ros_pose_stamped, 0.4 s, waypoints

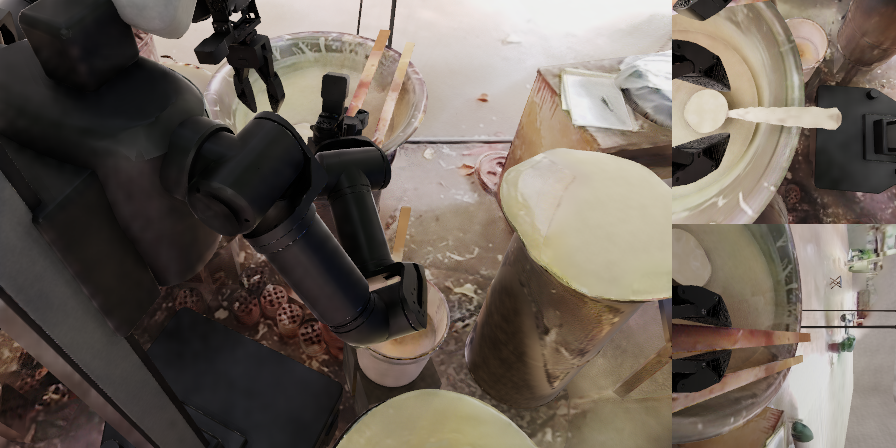R 510 -131 977, 91 18 -38, 20 -98 2, 27. L 412 38 989, -8 -21 -97, -6 98 -21, 50. Camera -321 -506 1741, 55 27 -79, 45 -89 0
right_pose: {position: {x: 0.5097, y: -0.1314, z: 0.9773}, orientation: {x: -0.826, y: -0.089, z: -0.555, w: 0.048}}
right_gripper: {position: 0.0274}
left_pose: {position: {x: 0.4117, y: 0.0385, z: 0.9892}, orientation: {x: 0.027, y: -0.993, z: 0.105, w: 0.041}}
left_gripper: {position: 0.0496}

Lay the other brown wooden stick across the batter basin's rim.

right_pose: {position: {x: 0.5115, y: -0.1308, z: 0.9599}, orientation: {x: -0.824, y: -0.089, z: -0.557, w: 0.048}}
right_gripper: {position: 0.0000}
left_pose: {position: {x: 0.4119, y: 0.0385, z: 0.9894}, orientation: {x: 0.027, y: -0.993, z: 0.105, w: 0.041}}
left_gripper: {position: 0.0502}
